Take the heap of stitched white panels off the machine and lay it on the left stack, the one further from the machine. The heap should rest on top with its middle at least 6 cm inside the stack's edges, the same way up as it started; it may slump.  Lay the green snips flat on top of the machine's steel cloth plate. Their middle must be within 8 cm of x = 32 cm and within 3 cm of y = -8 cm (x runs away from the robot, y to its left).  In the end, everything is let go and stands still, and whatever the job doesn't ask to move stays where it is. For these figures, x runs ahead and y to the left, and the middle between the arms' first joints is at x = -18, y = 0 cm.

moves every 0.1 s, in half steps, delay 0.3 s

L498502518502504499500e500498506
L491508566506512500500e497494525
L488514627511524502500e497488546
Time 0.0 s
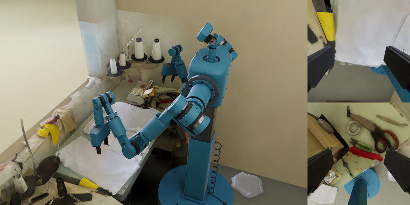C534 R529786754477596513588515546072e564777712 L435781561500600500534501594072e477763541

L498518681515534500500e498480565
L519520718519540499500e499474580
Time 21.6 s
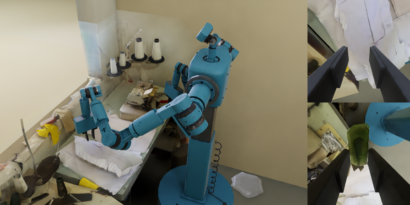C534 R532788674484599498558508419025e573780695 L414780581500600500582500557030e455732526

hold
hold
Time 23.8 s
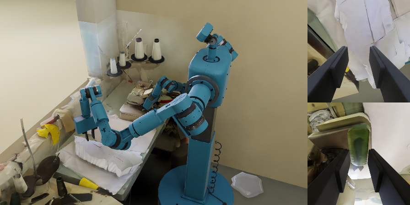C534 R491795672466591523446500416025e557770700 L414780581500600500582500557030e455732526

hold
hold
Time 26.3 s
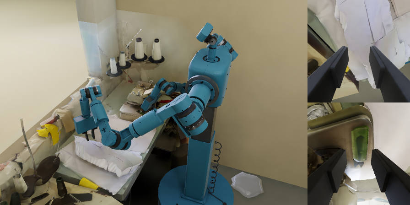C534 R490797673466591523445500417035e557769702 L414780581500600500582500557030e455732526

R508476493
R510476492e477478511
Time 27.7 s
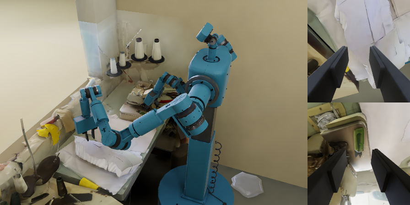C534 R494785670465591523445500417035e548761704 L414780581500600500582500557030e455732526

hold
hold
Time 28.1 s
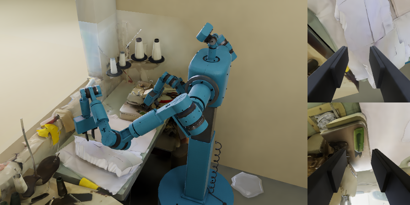C534 R494785670465591523445500417035e548761705 L414780581500600500582500557030e455732526

hold
hold
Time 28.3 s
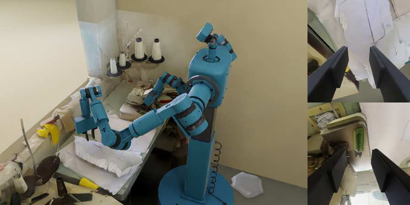C534 R494785670465591523445500417035e548761705 L414780581500600500582500557030e455732526

hold
hold
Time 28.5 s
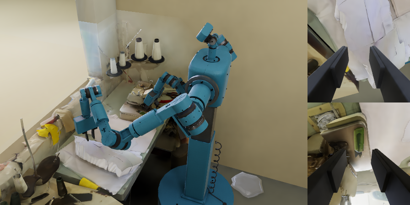C534 R494785670465591523445500417035e548761705 L414780581500600500582500557030e455732526

done
